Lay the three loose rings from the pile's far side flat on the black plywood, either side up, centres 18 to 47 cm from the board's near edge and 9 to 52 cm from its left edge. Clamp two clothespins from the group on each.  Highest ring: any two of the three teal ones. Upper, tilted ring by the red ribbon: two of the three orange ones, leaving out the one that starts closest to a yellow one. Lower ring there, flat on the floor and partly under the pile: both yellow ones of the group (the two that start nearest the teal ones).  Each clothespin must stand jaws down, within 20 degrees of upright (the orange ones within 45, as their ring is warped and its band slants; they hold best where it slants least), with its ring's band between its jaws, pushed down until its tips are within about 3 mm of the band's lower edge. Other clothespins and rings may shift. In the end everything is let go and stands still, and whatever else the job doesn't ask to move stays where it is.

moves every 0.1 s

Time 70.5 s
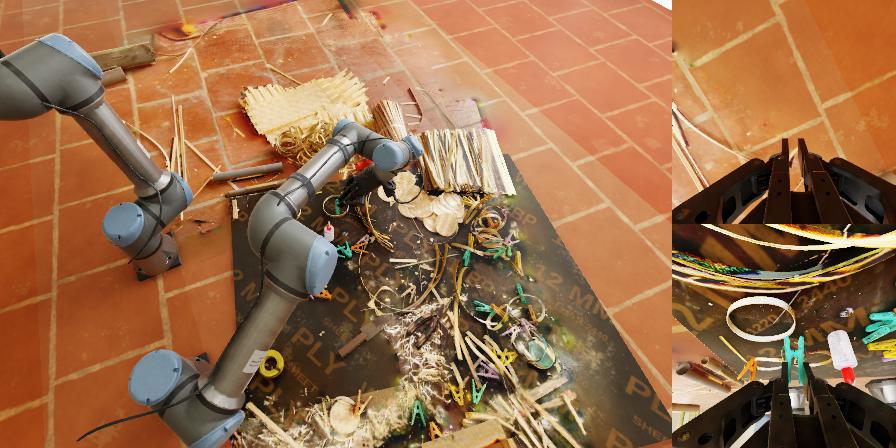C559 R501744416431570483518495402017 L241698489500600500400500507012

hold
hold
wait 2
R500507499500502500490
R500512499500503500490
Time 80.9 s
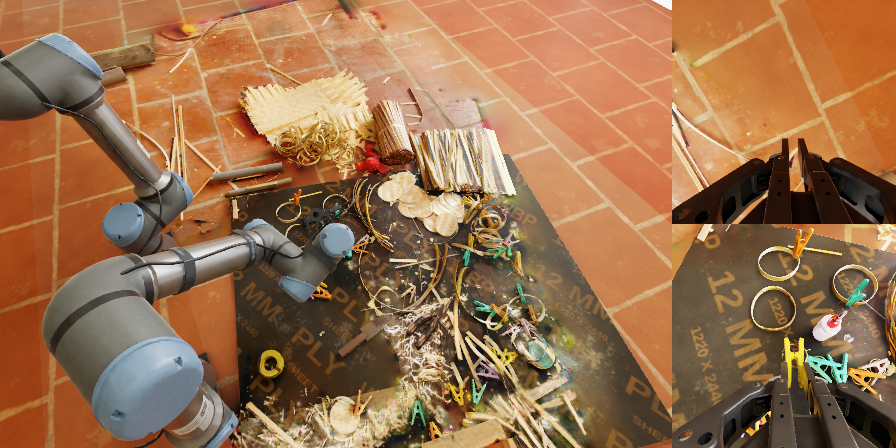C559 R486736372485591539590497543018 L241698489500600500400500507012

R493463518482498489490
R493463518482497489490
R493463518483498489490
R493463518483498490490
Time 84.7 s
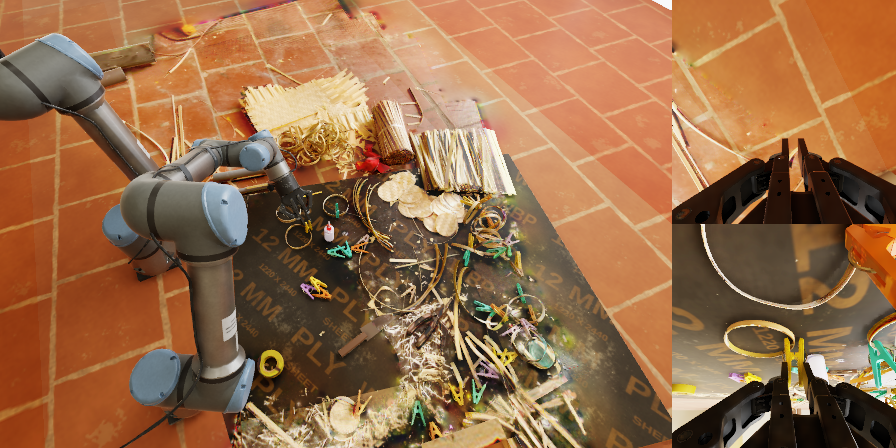C559 R475752401544570444580497560021 L241698489500600500400500507012

R500503500500500500511
R500504500
R500505500500500500505
R500504499
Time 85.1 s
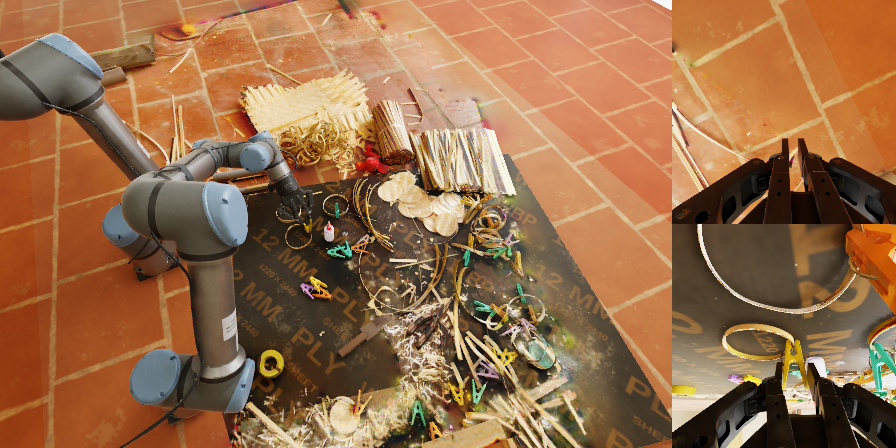C559 R475753402544570444580497560030 L241698489500600500400500507012

R500503499500500500527
R500501499500500500525
R500501500500500500524
R500501499500500500512
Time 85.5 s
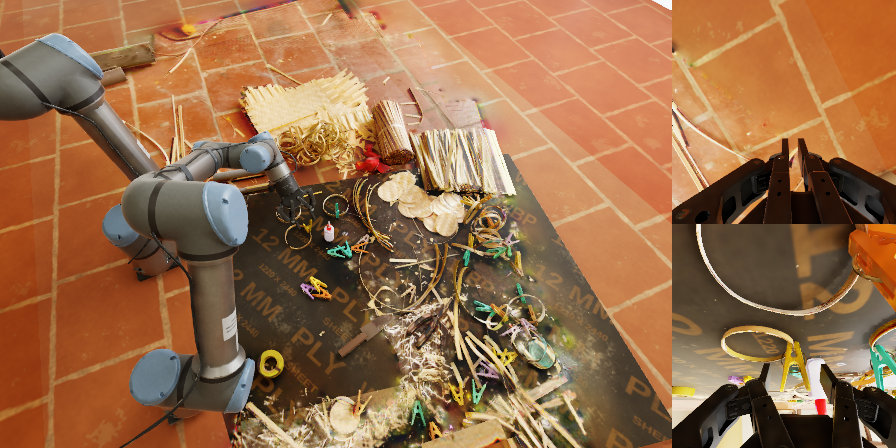C559 R475754401544570444580497560056 L241698489500600500400500507012

hold
hold
hold
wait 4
R501480499500500501500
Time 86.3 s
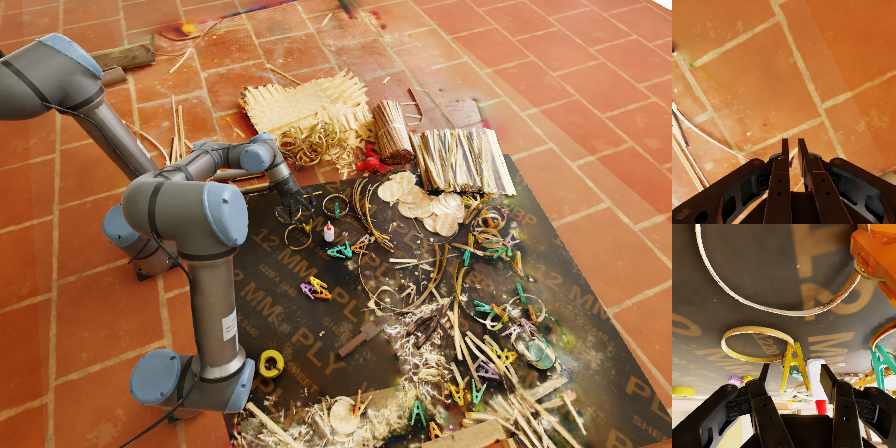C559 R475753401544570444580497560056 L241698489500600500400500507012

R501461497501500502500
R504460489506501508500
R505474481510501513500
R507483476512502517500
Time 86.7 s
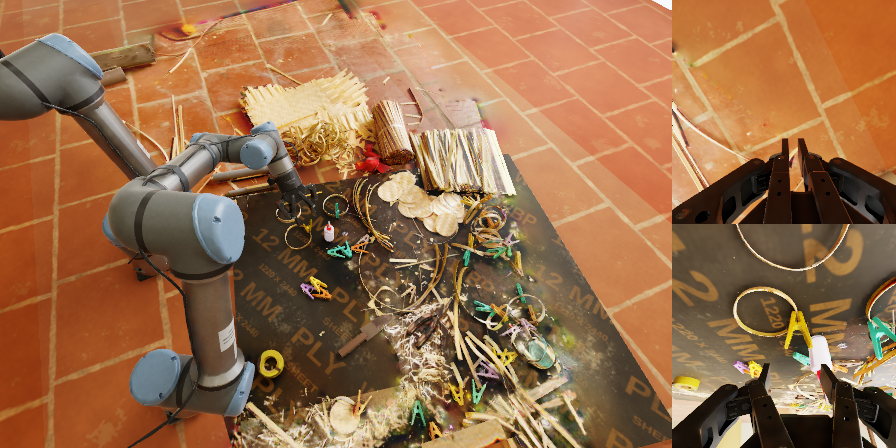C559 R476741397535579450581501559056 L241698489500600500400500507012

R507483476512502517500
R508483476512502517490
R507484475512502517490
R507484476512502517490
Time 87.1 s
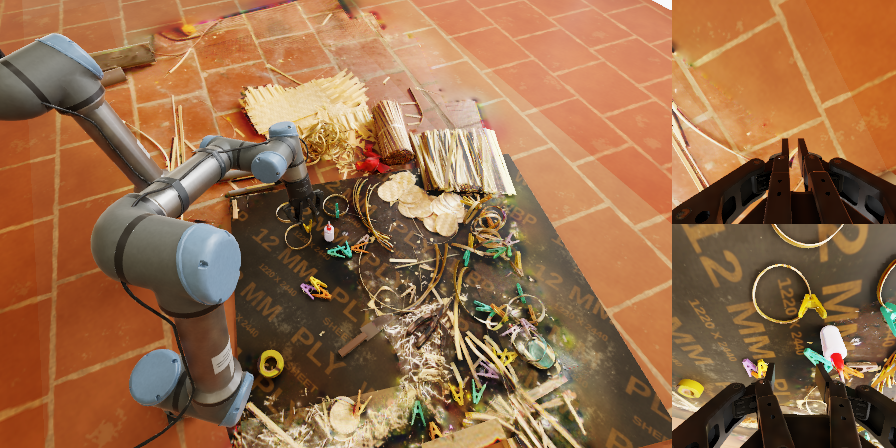C559 R478735388516591463581510557046 L241698489500600500400500507012

R507484476513502517500
R507483476513502516500
R507483475512502516500
R504489484507501510500
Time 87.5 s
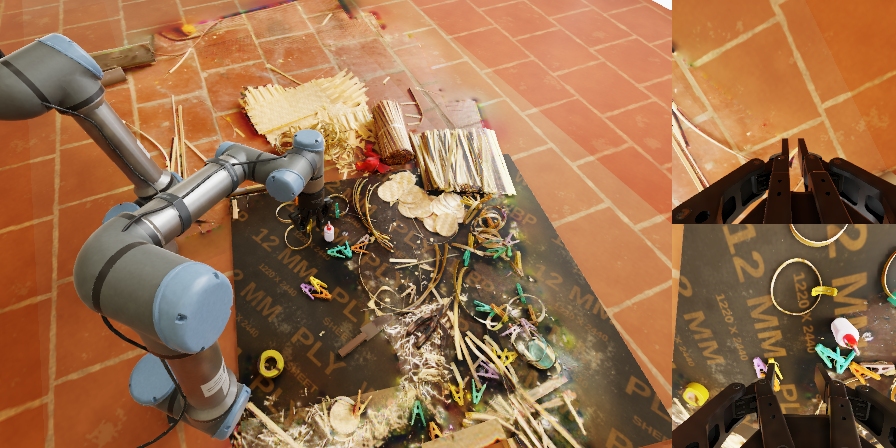C559 R481729379496597478580517557046 L241698489500600500400500507012

R502496493503500505500
hold
hold
hold
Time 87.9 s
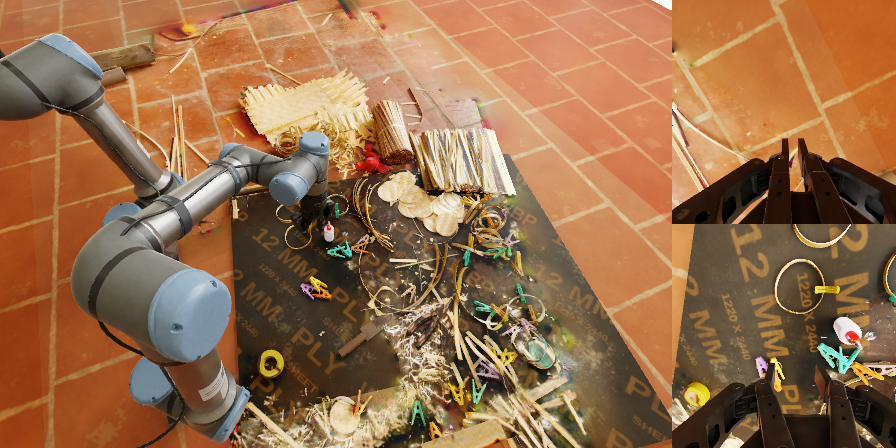C559 R481729378494598479580518558046 L241698489500600500400500507012

hold
R501504498500500502500
R503512490501500507500
R505522479502500515500
R506532468505501522500
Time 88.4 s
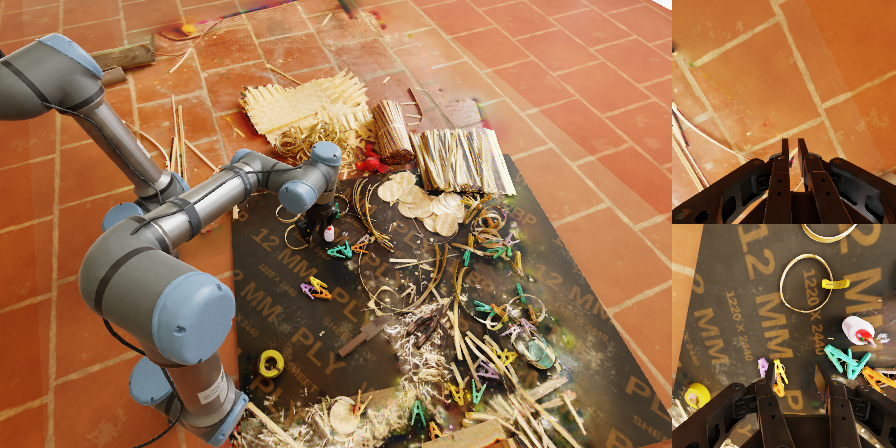C559 R482734374482596481577526558046 L241698489500600500400500507012

R506536463508502527500
R507536461513503528500
R507532463517504528500
R509528466521506525500
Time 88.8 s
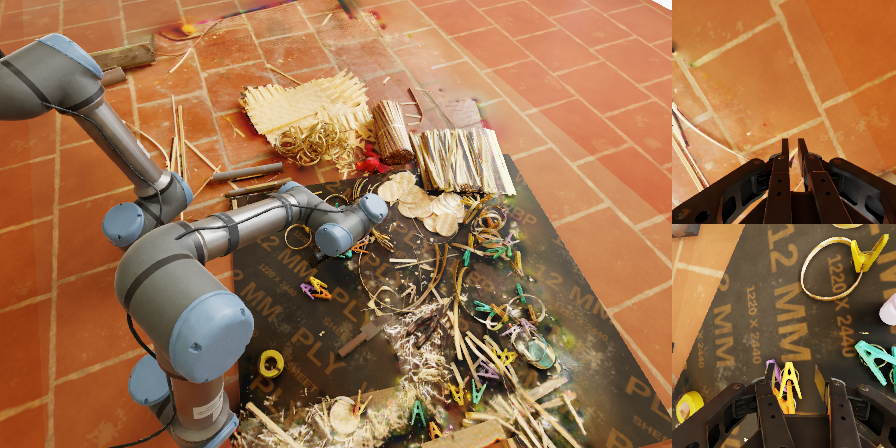C559 R484746360449586499568541561046 L241698489500600500400500507012

R510522471522507521500
R511516475522508516500
R509511481518507512500
R507506488512505507500
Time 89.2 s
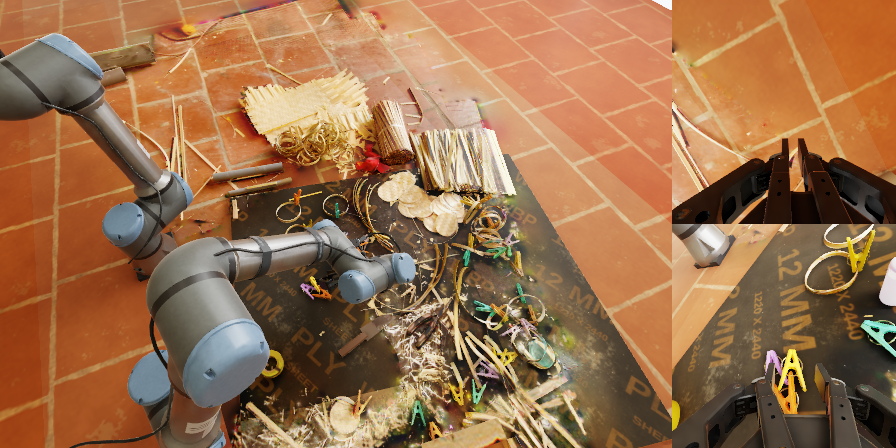C559 R488752352435571525566537566046 L241698489500600500400500507012

R503503495505502503500
hold
hold
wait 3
R497506498
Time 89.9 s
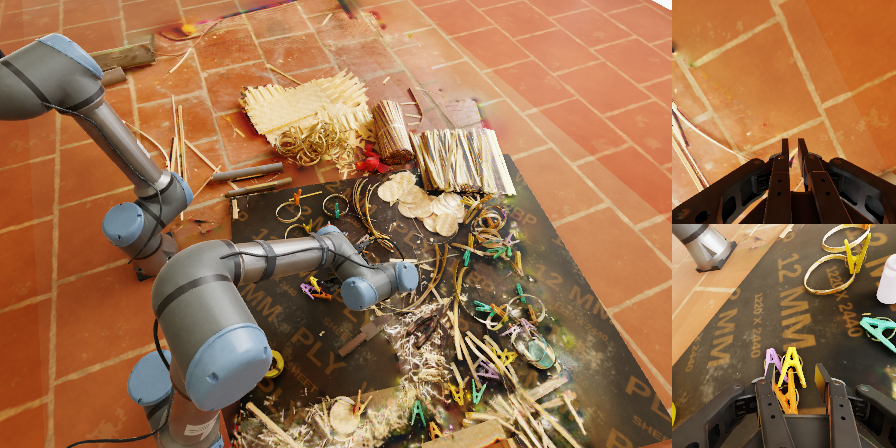C559 R488752351434570528566536566046 L241698489500600500400500507012

R495511497499500499500
R496510497
R497508498
R497508498499500499500
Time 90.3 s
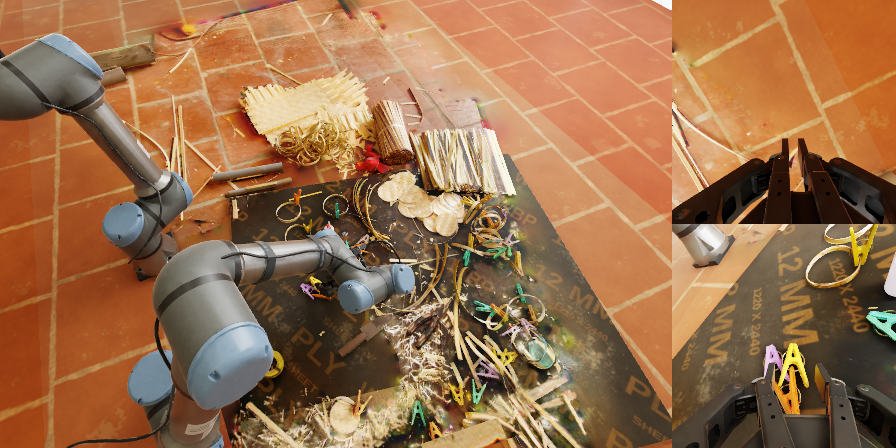C559 R487756350435571527566536566046 L241698489500600500400500507012

R496509497
R497508498
R497506498
R498506498
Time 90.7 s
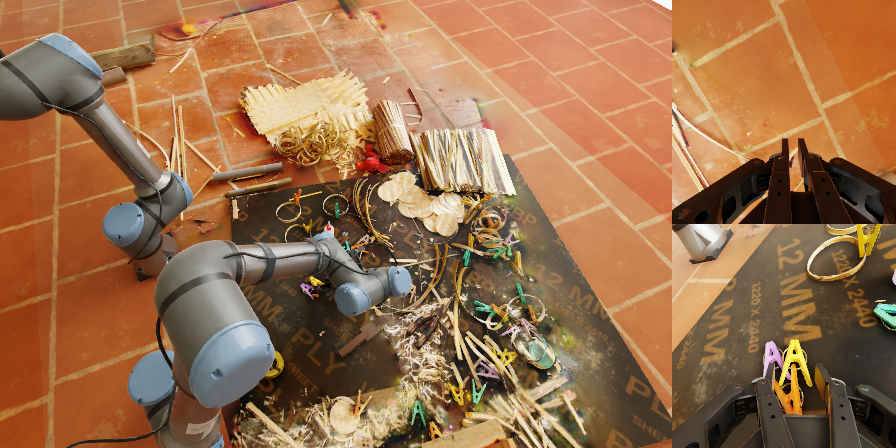C559 R486759349435571526566536565046 L241698489500600500400500507012

R498503499500500499460
R500501500500500499460
R500500500500500499460
R500499500500500500471
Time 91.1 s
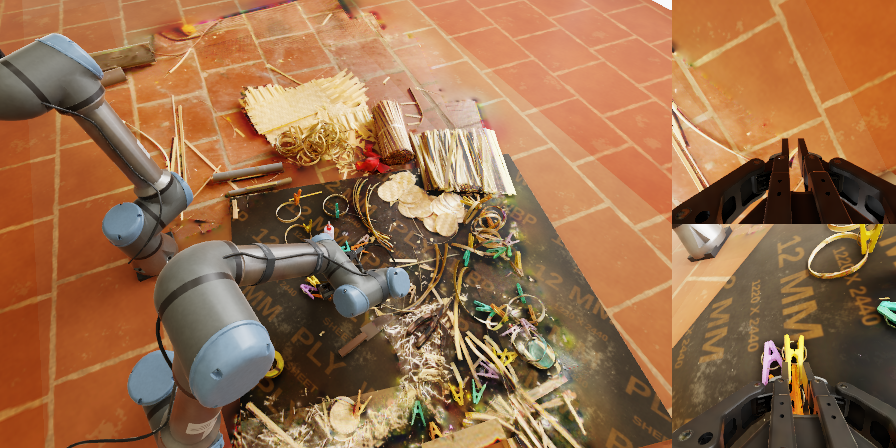C559 R485760349435572526567536565017 L241698489500600500400500507012

R500499500500500500483
R500499500500500500483
R501499501500500500483
hold
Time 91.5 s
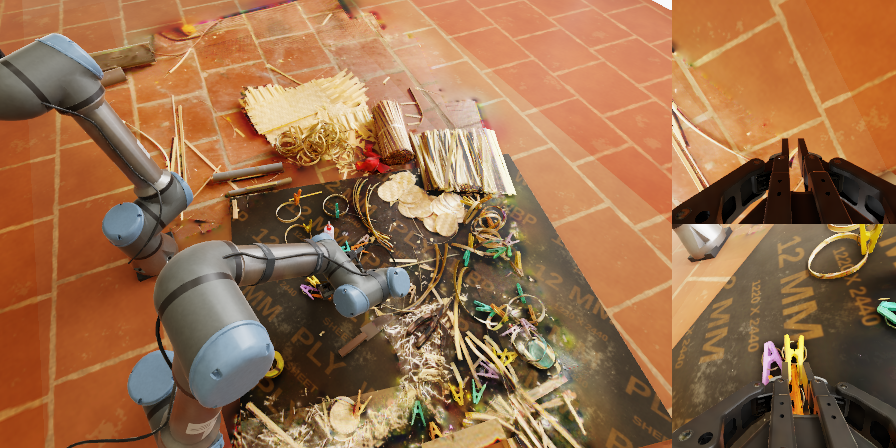C559 R486759349435572526567536565017 L241698489500600500400500507012

hold
hold
hold
R498483502499498497490
R496465504498497495490
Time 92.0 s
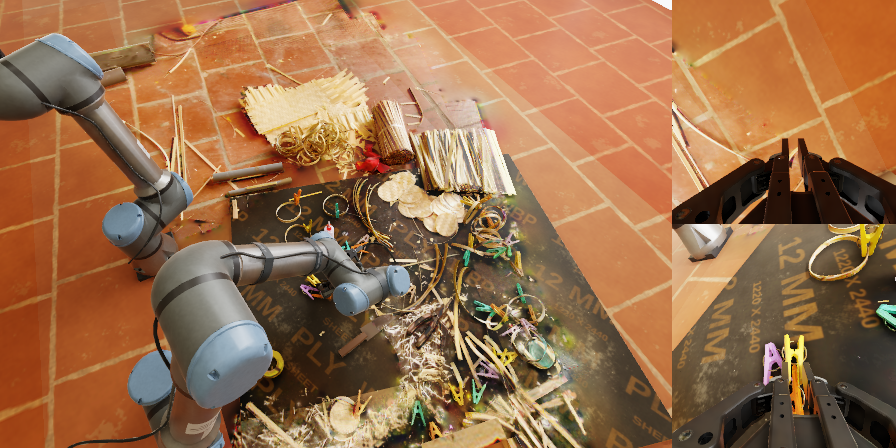C559 R485758349436572526567536565017 L241698489500600500400500507012

R493461509496494488490
R492471513495492484490
R489478515494490480490
R490478515494490481490
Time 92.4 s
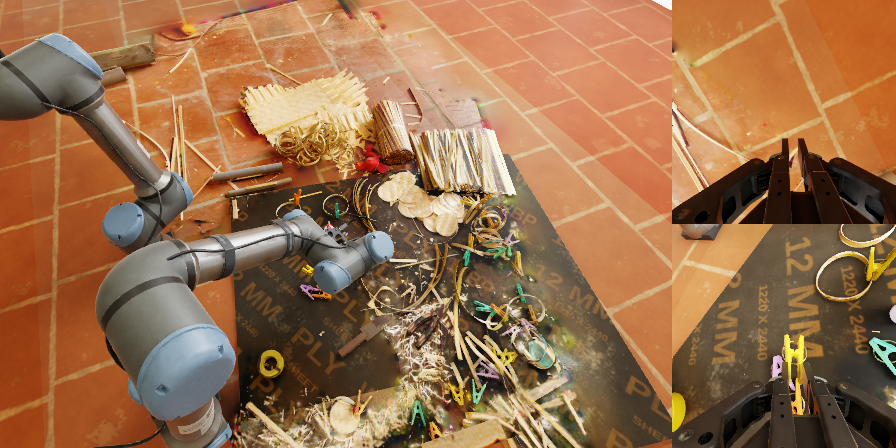C559 R482745354450586514566527571017 L241698489500600500400500507012

R489477515494490481490
R490478515494491481490
R489477515494491480490
R490478515494490480490
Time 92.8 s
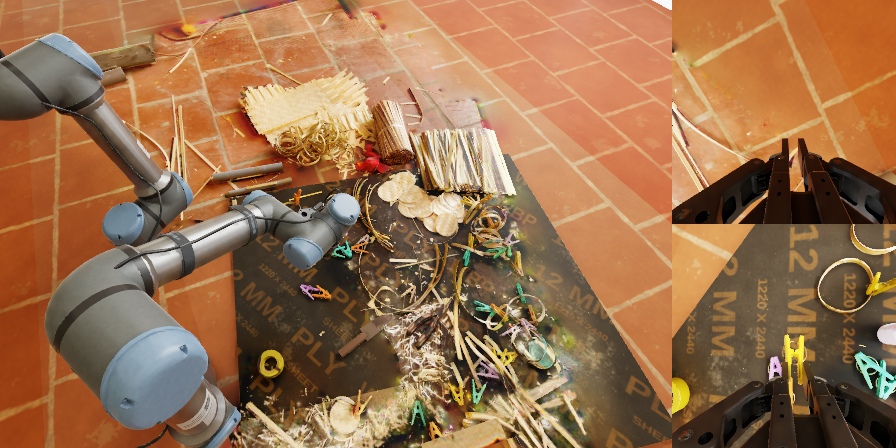C559 R478737359472596501562517577017 L241698489500600500400500507012

R489477516494490481490
R489478515494490481490
R489477515494491481490
R490477515494490480490
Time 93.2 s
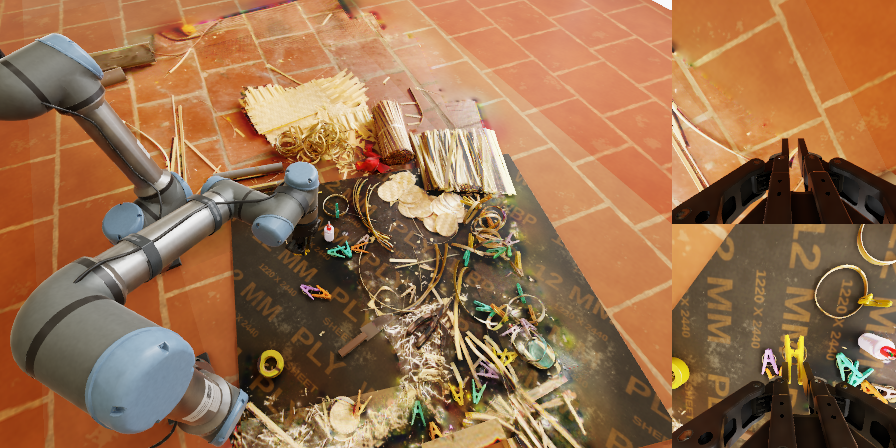C559 R474729365497600491555509583017 L241698489500600500400500507012

R490477515493490481490
R490477516494490481490
R493485510496494488490
R497493505499498495490
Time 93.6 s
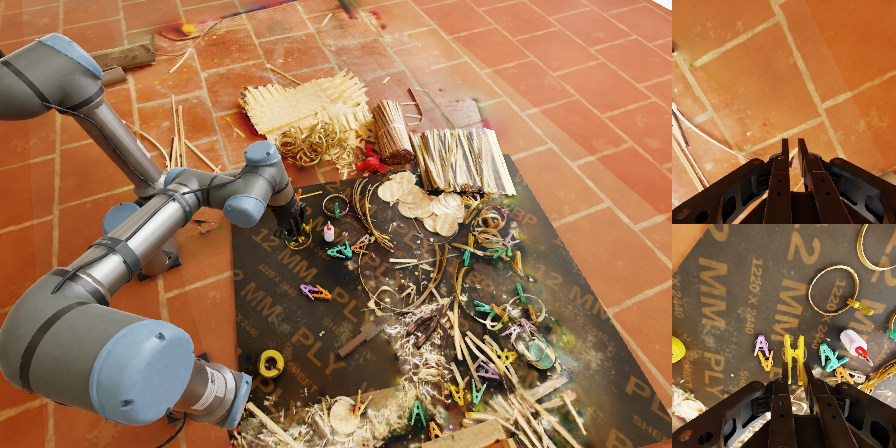C559 R471722370518597486547504588017 L241698489500600500400500507012

hold
hold
hold
hold
R500505501498499498490
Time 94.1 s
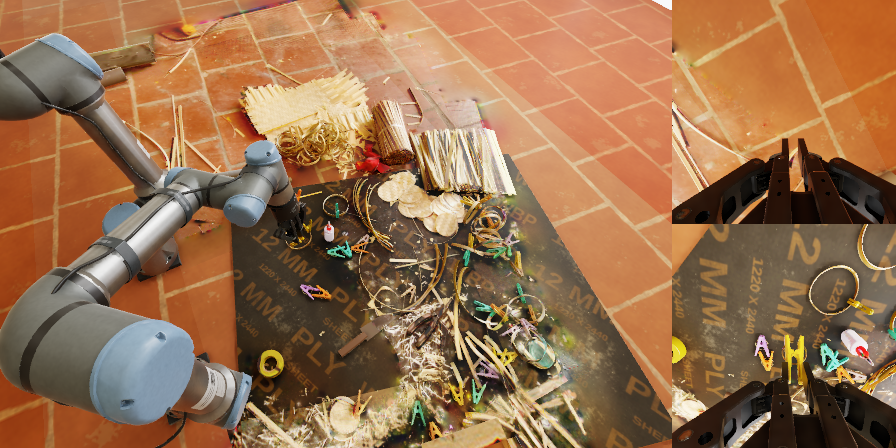C559 R471722370518597485548505588017 L241698489500600500400500507012

R497517505494497492490
R493533510490493484490
R490543516487489476490
R487544521488486472490
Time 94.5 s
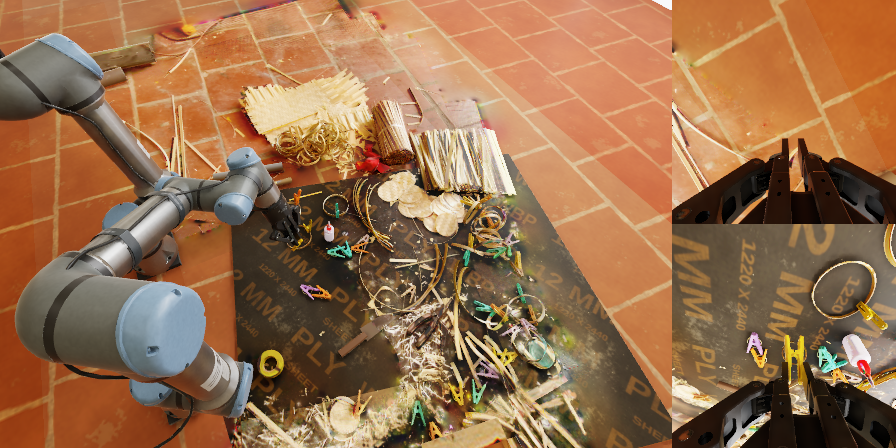C559 R469734374540588476540506591017 L241698489500600500400500507012

R484538526490483470490
R482530526494482471490
R482520524496484475490
R487511516499489484490
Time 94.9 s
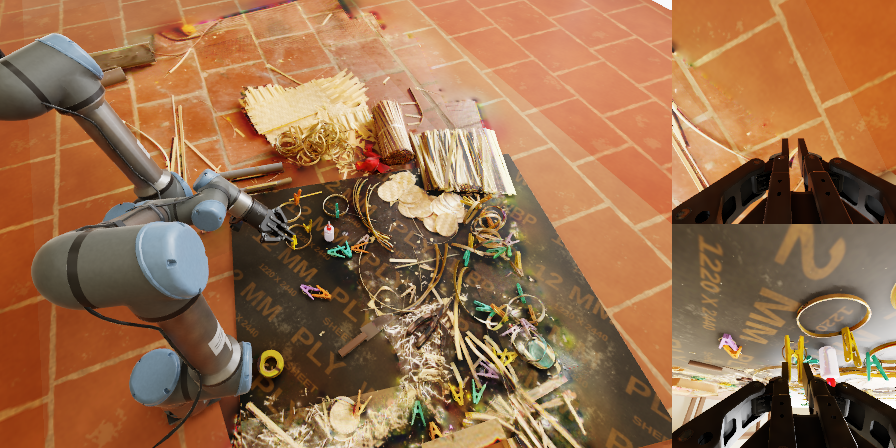C559 R463744383572567481522503597017 L241698489500600500400500507012

R493505508499495493490
R498502502
hold
hold
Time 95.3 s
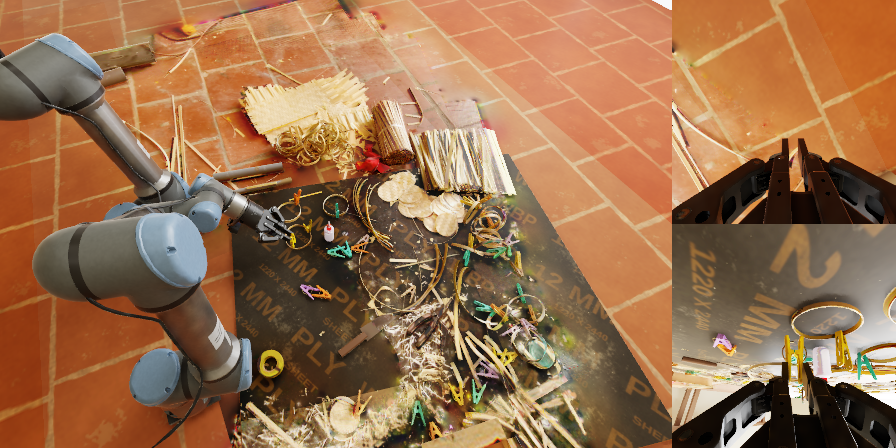C559 R462745384575564483520503598017 L241698489500600500400500507012

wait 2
R500505499500499500490
R500511499500498500490
R501513498499497500490
R501511499
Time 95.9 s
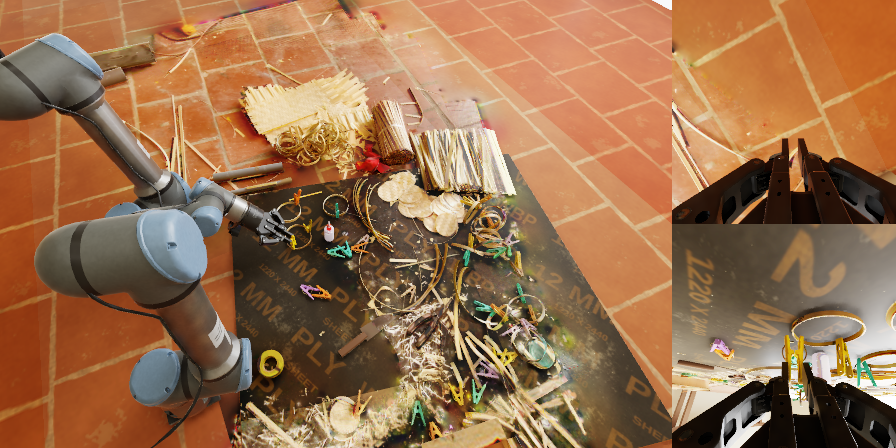C559 R462748384575564484517504598017 L241698489500600500400500507012

R501508499499498500490
R501508499
R500507499499498500490
R500506499
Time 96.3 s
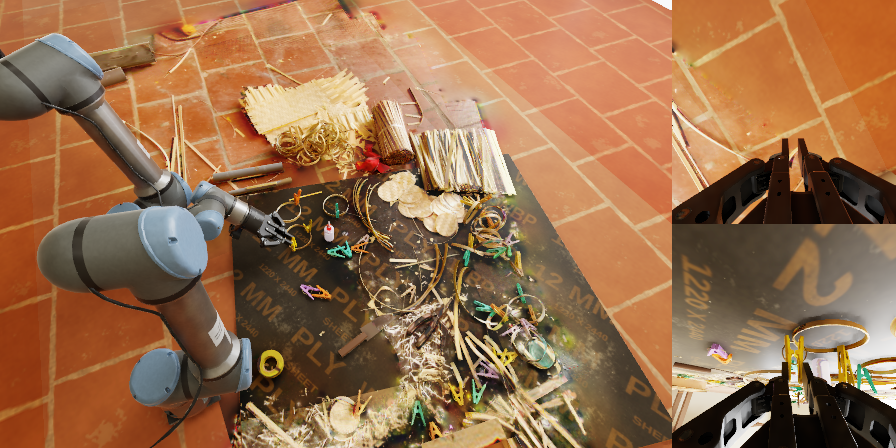C559 R462751384575564485516504599017 L241698489500600500400500507012

R500504499500499500514
R501502499500500500507
R501503500500500500512
R501504500
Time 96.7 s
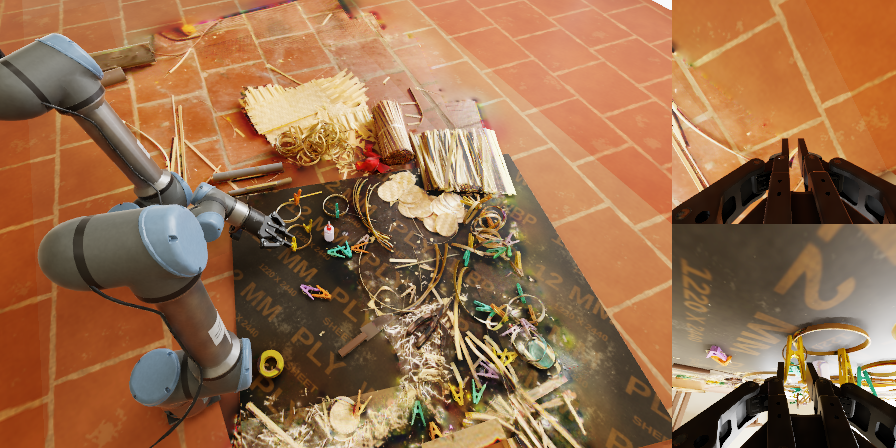C559 R462752384575564486515504599027 L241698489500600500400500507012

R500504500500500500506
R500504499
R500502499500500500527
R500501499500500500525
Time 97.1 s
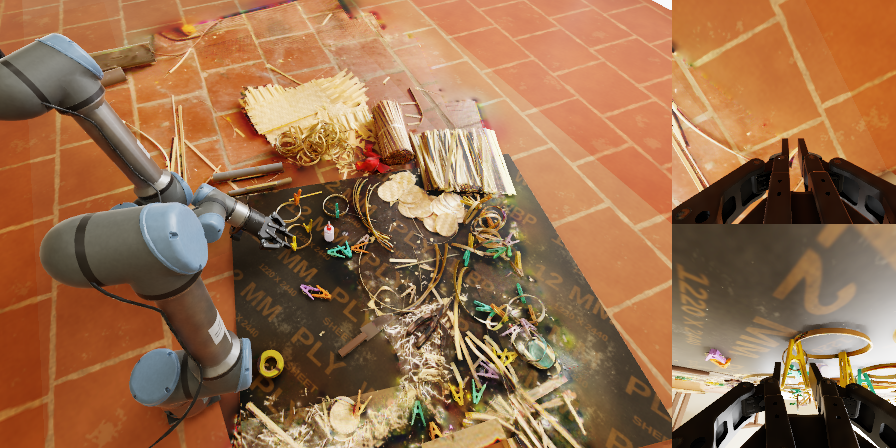C559 R462753384575564486515504599032 L241698489500600500400500507012

R500500500500500500524
R500500500500500500511
hold
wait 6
R502481499500499501500
